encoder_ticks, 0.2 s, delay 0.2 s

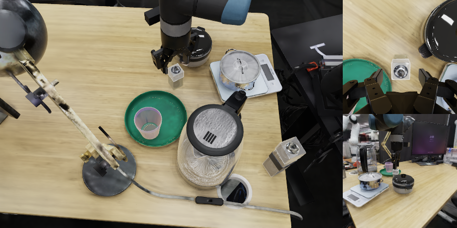R joints -193 -77 111 -125 -90 42, 537 14 105, 0 0 -100, -82 -57 0, 62. Camera 509 521 789, 4 -45 -89, -100 -7 -1
-147,1176,3316,628,1024,2528,62

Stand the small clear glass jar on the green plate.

-147,1208,3337,578,1024,2524,62
